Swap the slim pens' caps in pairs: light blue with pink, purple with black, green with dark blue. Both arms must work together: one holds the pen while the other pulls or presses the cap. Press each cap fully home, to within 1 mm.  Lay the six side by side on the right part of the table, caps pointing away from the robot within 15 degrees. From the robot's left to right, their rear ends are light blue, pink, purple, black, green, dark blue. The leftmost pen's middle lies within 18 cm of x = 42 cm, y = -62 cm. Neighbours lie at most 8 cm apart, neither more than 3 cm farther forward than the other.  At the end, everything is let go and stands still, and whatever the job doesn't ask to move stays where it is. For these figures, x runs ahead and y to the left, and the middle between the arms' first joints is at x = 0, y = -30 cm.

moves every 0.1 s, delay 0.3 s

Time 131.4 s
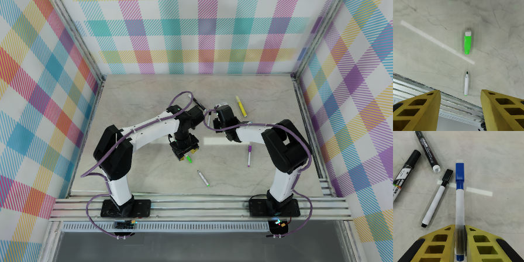C560 R526723393485572568597497525009 L488714345509598482582503556042

R492495463498496499492
R491494464499496500492
R491495462500495500492
R489497454500494499492
R492496464500495500492
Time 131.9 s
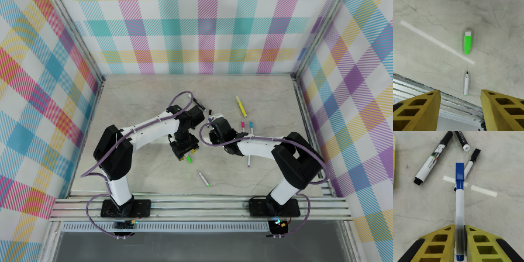C560 R520721377479573566594497534009 L488714345509598482582503556042

R493495466500496500492
R493496463500496500492
R491497456500495499492
R493497463500496499492
R496498465500497499492 L504501498
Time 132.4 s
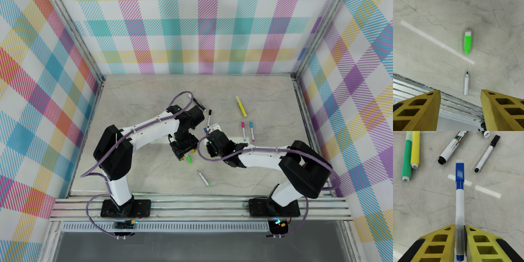C560 R515721363474572564591497541009 L488714345509598482582503556042

R497499464500497499492 L508502496
R494499456499496498492 L512502494
R496498465499497499492 L510503496
R496499465500496498492 L511504498
R491500458500492499492 L516505501501496499500
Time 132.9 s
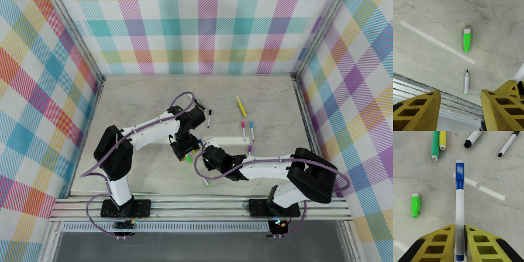C560 R510722348469572562588497548009 L489713343509598482584503555042

R486500450499489498492 L520506502502495498500
R488500454499490498492 L520513504503496497500
R495500466500495498492 L513522502501496498500
R501503481 L504529502500496500500
R505507492 L498533500499496502500
